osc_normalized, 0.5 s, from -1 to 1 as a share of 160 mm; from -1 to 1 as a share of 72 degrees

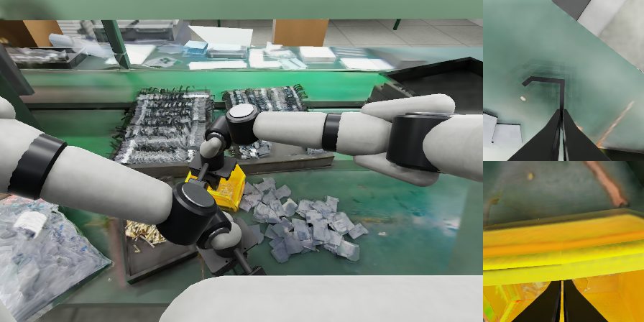R 459 129 32, -1 1 -100, 34 94 0, 2. L 263 86 22, 0 -1 -100, -57 82 -1, 2. Base. Camera 64 62 535, 70 0 -72, 0 -100 0

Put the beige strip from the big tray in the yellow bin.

[0.000, 0.000, 0.000, 0.000, 0.000, 0.000, 0.33, -0.018, 0.019, 0.023, -0.001, 0.006, 0.023, 1.00, 0.000, 0.000, -0.001]
